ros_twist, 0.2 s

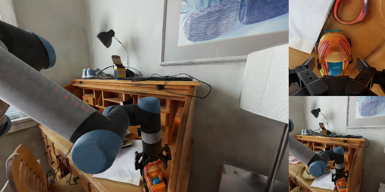R 482 -567 66, 6 -6 -100, 70 -71 9, 85. Camera 196 -695 436, 83 52 -19, 53 -85 1

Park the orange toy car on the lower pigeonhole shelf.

twist: {linear: {x: 0.002, y: -0.002, z: -0.030}, angular: {x: 0.01, y: 0.01, z: 0.01}}
gripper: {position: 0.085}
